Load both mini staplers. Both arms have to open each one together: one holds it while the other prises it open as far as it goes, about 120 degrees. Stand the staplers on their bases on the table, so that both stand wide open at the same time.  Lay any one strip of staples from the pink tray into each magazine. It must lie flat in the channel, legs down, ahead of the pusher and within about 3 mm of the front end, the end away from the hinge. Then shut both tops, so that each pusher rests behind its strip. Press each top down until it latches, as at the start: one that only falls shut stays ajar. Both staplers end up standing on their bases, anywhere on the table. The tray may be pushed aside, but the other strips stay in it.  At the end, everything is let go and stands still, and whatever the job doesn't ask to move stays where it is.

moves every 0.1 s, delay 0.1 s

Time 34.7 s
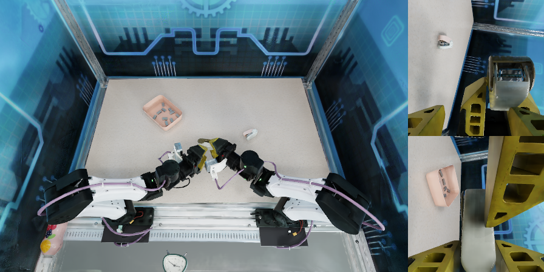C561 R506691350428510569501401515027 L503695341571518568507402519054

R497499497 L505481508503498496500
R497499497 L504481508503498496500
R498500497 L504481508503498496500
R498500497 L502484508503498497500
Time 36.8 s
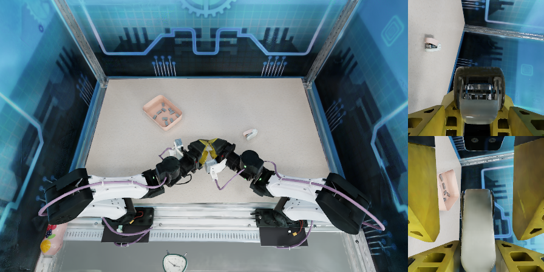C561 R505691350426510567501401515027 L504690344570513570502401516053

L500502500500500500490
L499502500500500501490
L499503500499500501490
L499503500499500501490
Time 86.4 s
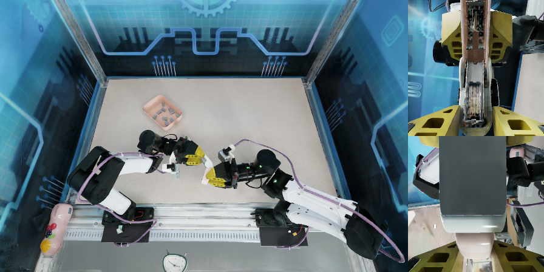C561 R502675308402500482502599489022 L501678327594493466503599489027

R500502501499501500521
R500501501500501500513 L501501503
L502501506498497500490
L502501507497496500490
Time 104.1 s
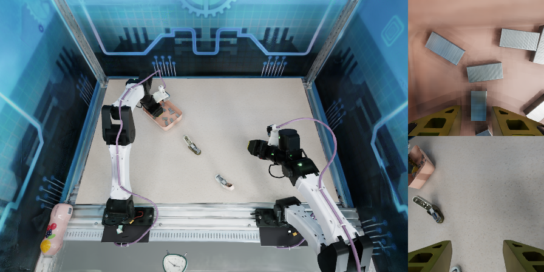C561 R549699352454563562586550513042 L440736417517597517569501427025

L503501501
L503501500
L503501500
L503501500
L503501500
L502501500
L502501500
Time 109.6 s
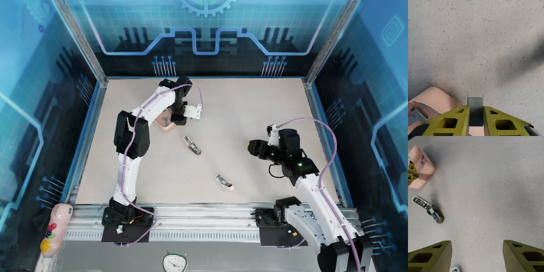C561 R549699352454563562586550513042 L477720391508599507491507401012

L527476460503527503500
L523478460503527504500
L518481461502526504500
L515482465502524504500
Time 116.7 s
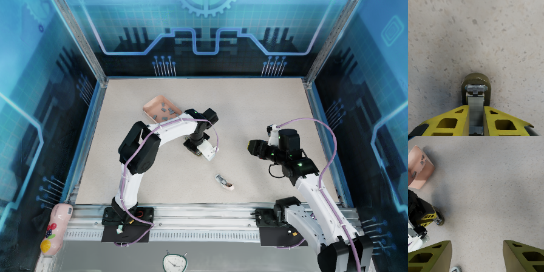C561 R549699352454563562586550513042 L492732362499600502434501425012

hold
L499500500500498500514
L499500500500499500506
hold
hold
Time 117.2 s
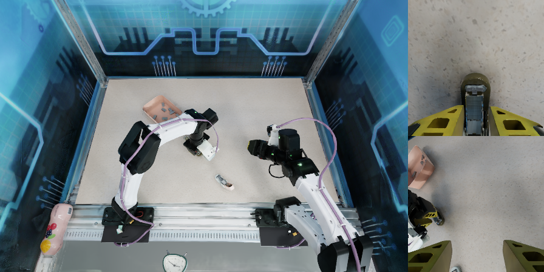C561 R549699352454563562586550513042 L492732361499600502435501424020

hold
hold
hold
L500500500500500500515
L500501500500500500515
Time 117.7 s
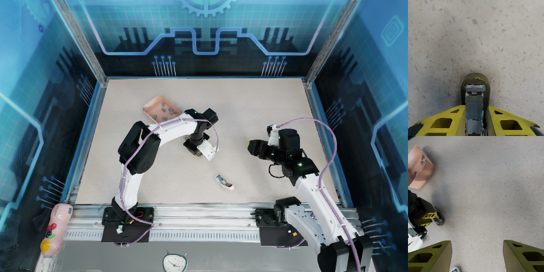C561 R549699352454563562586550513042 L492732361499600502435501424021

L500501500500500500508
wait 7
L500492500
L500484500
L500472501
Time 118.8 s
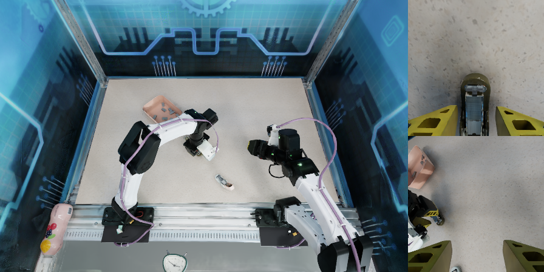C561 R549699352454563562586550513042 L492732361499600503435501424032

L499461501
L492453516500494498495
L482452530500488497495
L473463537499484497492
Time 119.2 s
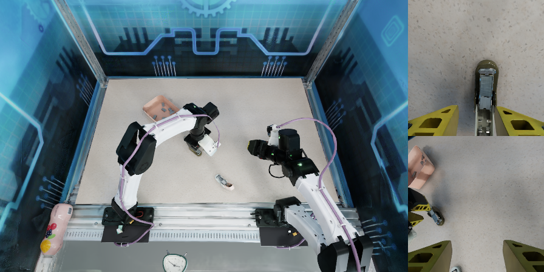C561 R549699352454563562586550513042 L494722365503600506437506423029

L467475537498483498494
L468487531495485499500
L479496518494490500500
L479503520494490500500
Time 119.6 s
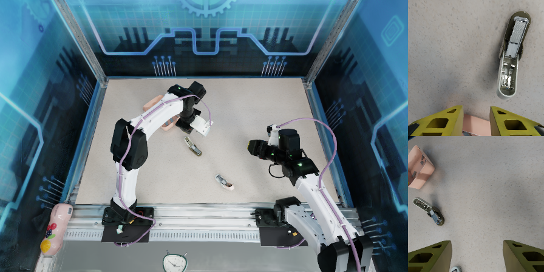C561 R549699352454563562586550513042 L486710379508599511451514414022

L475511521492489500500
L470512528492487500500
L474512524493489500500
L473513522493489500500
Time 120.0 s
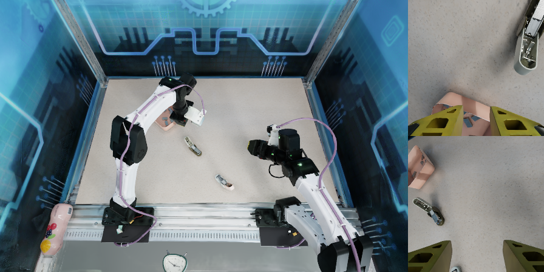C561 R549699352454563562586550513042 L478708388510599511462514409022

L473516520492489500500
L469517525492488499500
L473518520493490500500
L470521517492489500500
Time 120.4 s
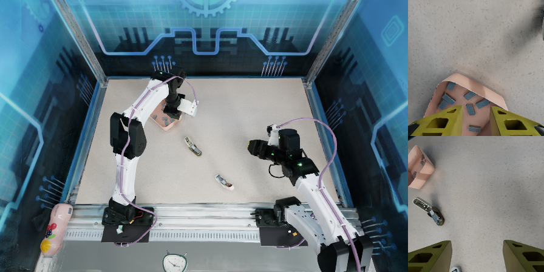C561 R549699352454563562586550513042 L470709396511599511473514405022

L470522515491489499500
L468524519491489498500
L471523515491490499500
L473524511491491500500
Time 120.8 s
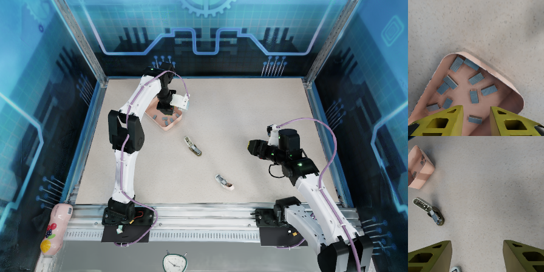C561 R549699352454563562586550513042 L461712403512599510484512402022

L479523506491493500500
L481522504492494499500
L483522503492494499500
L483521502492494499500
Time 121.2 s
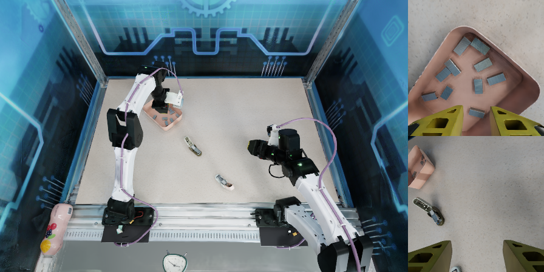C561 R549699352454563562586550513042 L455715407512599509491510401022

L486520502492495500500
L489520500492496500500
L490520499492497500500
L489520498492497500500
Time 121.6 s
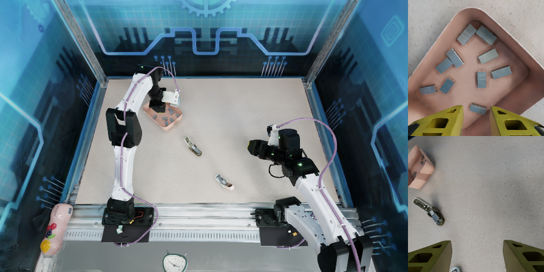C561 R549699352454563562586550513042 L452716409512599508495508400022

L488520499493497500500
L488520499493497500500
L491518498493497500500
L494518497493498500500
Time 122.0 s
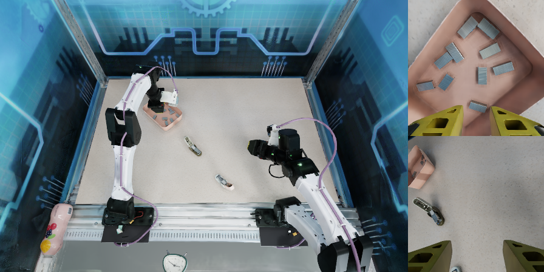C561 R549699352454563562586550513042 L450718409512599507497507400022

L496517497493498500500
L496516496494499500500
L496516496494499500500
L495516496494499500500
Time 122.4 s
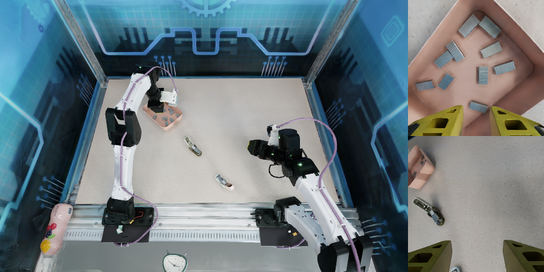C561 R549699352454563562586550513042 L450718409513599507497507400022

L496515496494499500500
L496510497495499500500
L498502498
L500497499
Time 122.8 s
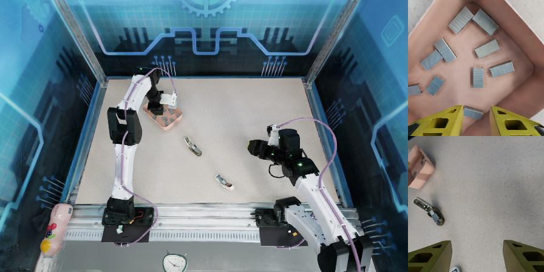C561 R549699352454563562586550513042 L448723409512599501498501400022

L501496499
L501497500
L501497500
L500498501
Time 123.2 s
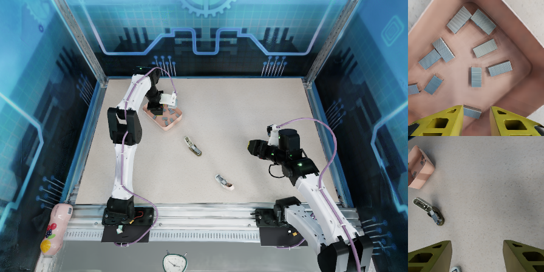C561 R549699352454563562586550513042 L448722408513599500499501400022

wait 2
L501508501
L502516501
L502517501
L503518503
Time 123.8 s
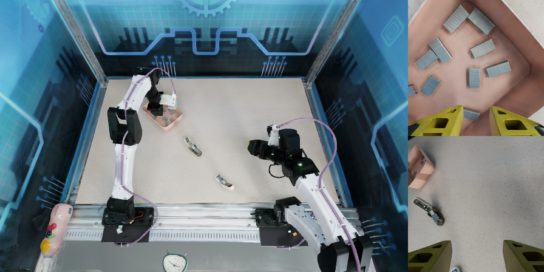C561 R549699352454563562586550513042 L448724407512599498499498400022

L504514508504501500500
L505514508505501500500
L504512508505501499500
L503511507504501500500
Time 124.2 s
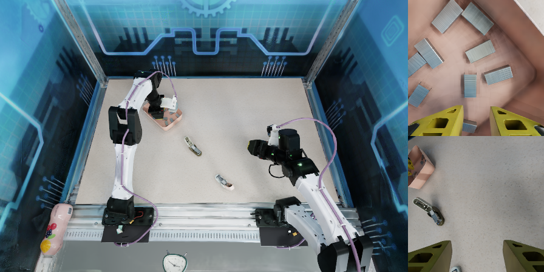C561 R549699352454563562586550513042 L448729407512599497499497400022

L504508508505501500500
L504508508505501499500
L504510506504501500500
L504507506504501500500
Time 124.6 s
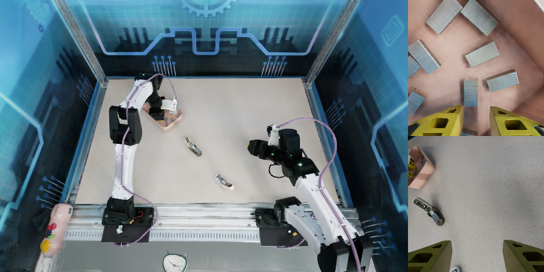C561 R549699352454563562586550513042 L448732407512599498499498400022

L504503507504501500500
L504502506504501500500
L504502505503501500500
L504502505503501500500
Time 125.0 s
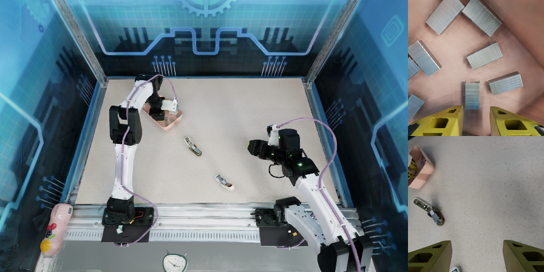C561 R549699352454563562586550513042 L448733407512599498499499400022

L504502505503501500500
L504502504
L503502502
L503500501
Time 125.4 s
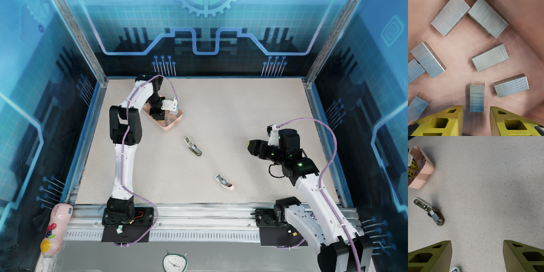C561 R549699352454563562586550513042 L449734408513599500498500400022

L501499501
L500497501
L499497500
L499498500
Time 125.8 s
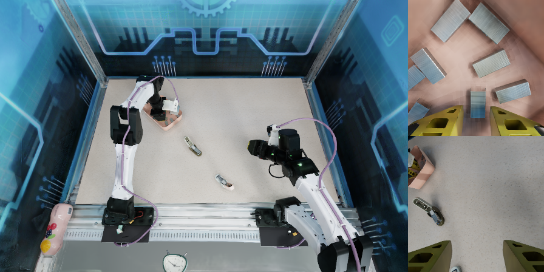C561 R549699352454563562586550513042 L449734409513599501498501400022

L499498500
L499498500
L499498500
L499498500
L499498500
L499499500
L500501499501501500500
L500502499
L500502500501502500500
L501500503
L501501503
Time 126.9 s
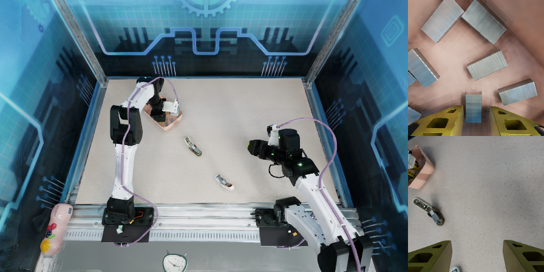C561 R549699352454563562586550513042 L449736408513599500498500400022

L501501502
L501501502
L501501502
L501501502
L501501502
hold
L501501501500501500495
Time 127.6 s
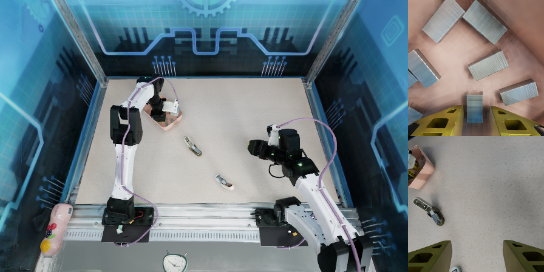C561 R549699352454563562586550513042 L449736408513599500497500400022

L500501500500501500495
L500501500500500500492
L500501499499500500492
L500501499499500500493
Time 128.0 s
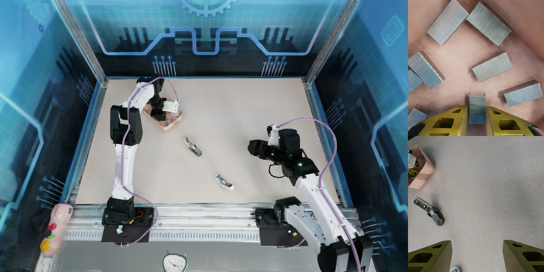C561 R549699352454563562586550513042 L450736409513599501496502400014

L500501499499500500495
L499501499499500500495
L499501499499500500495
L500501499499500500506
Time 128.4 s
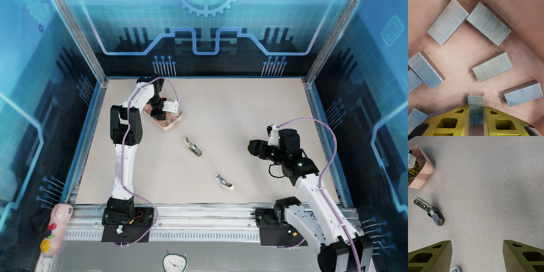C561 R549699352454563562586550513042 L450736409513599501496502400011

hold
hold
hold
L498491499
L497480499
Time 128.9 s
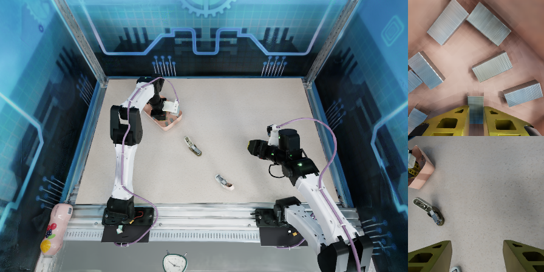C561 R549699352454563562586550513042 L450736409513599501496502400011

L498464497499498500500
L498454494498496500500
L510460487496489500500
L523468480494481500500
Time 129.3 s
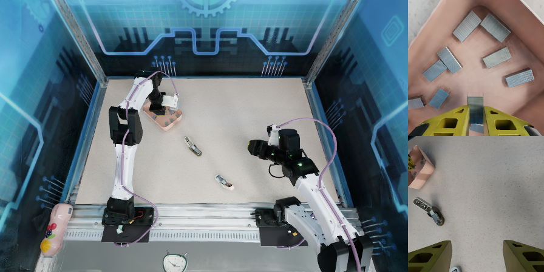C561 R549699352454563562586550513042 L450725411513599505496505400011

L523482478493482500500
L530483478494478499500
L531480481496474499500
L521480486498477499500
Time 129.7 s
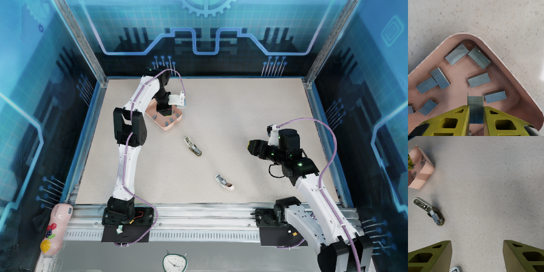C561 R549699352454563562586550513042 L459723406513599500510499401011

L525480482498475498500
L528482479497473498500
L521485483497477498500
L527486484498476498500
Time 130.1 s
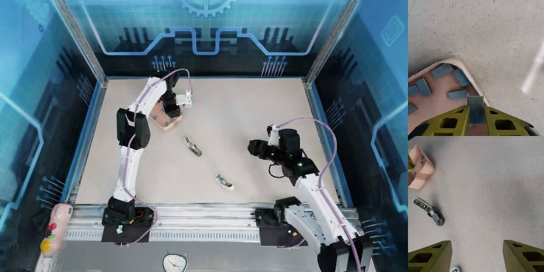C561 R549699352454563562586550513042 L468720401513599500530496405011

L529487482498473498500
L533486477497469498500
L538484476498468497500
L538483477498466497500
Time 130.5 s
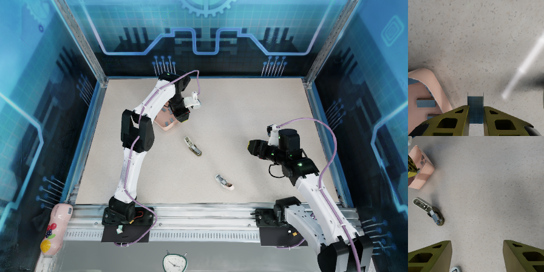C561 R549699352454563562586550513042 L477719394512599497549491413011

L537485478498465496500
L535486477498464496500
L535488475498464496500
L535487474498465496500
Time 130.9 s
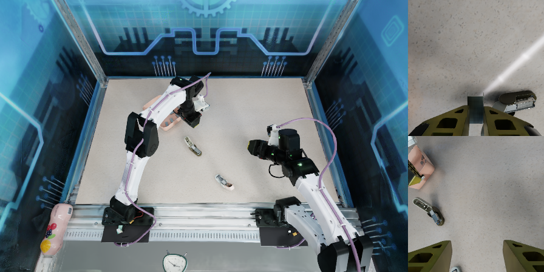C561 R549699352454563562586550513042 L488718385511599495571489431011

L535487474498465496500
L534488474498465496500
L532490472497465496500
L530490471497465496500
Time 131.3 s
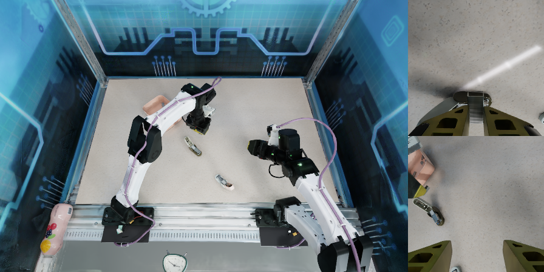C561 R549699352454563562586550513042 L498717374511599494588488454011

L530490470497465497500
L529490470497465497500
L528491469496465497500
L525493468496464497500
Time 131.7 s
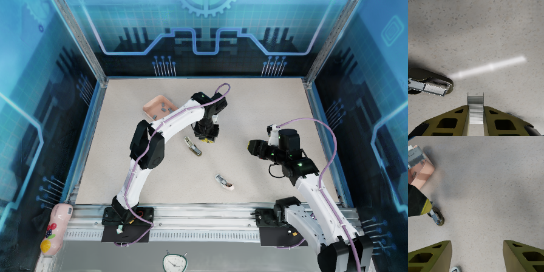C561 R549699352454563562586550513042 L507717363510599493597488481011

L524493468496464498500
L522493467496465498500
L522493466496465498500
L520494465496465499500
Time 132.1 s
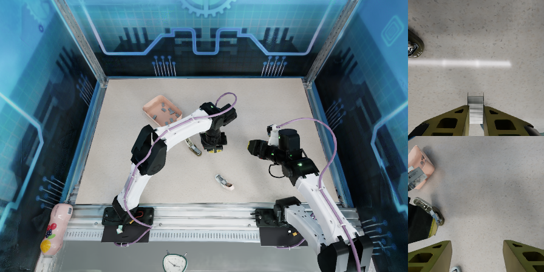C561 R549699352454563562586550513042 L513718352510599490599491510011

L519494465496465500500
L517496466496466500500
L513497469496468500500
L510496477497473499500
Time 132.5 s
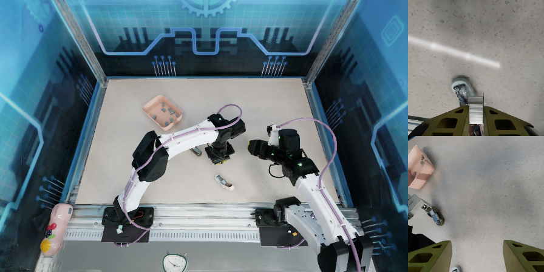C561 R549699352454563562586550513042 L518719339508599489593496537011

L508496483498476499500
L507497486499480498500
L506498487499483498500
L506497488499485498500
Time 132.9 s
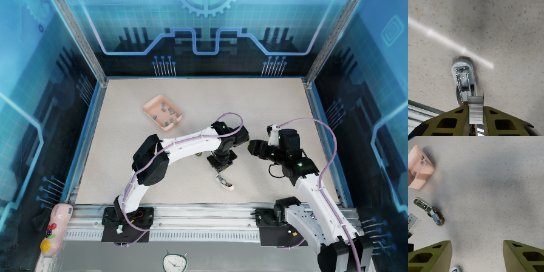C561 R549699352454563562586550513042 L520721333508599487584500554012

L506495493500489497500
L505496497501491497500
L503499498501493497500
L502501499501495497500
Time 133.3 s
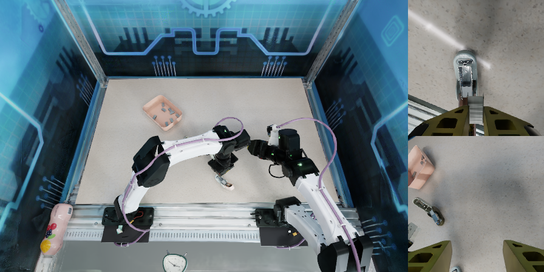C561 R549699352454563562586550513042 L521722330508599487580502560012

L502502499501496497500
L503500499501496496500
L504497500501496496500
L503495500501497496500
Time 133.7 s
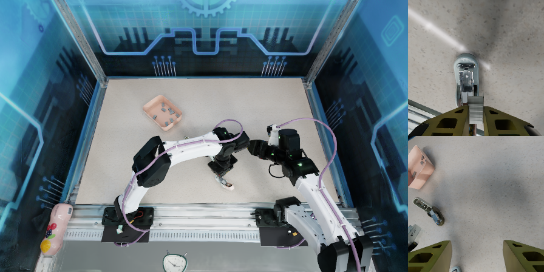C561 R549699352454563562586550513042 L520725330507599487579502562012

L504493500501497496500
L503493499501497497500
L502493499501497497500
L502494499501498497500
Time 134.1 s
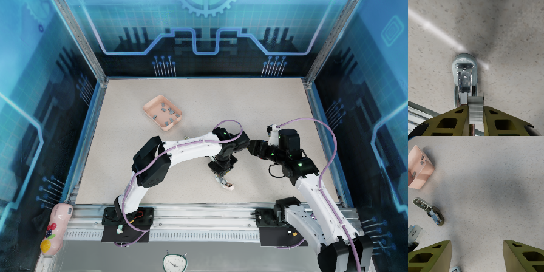C561 R549699352454563562586550513042 L521724330509599488578501562012

L502496500
L502499500
hold
hold
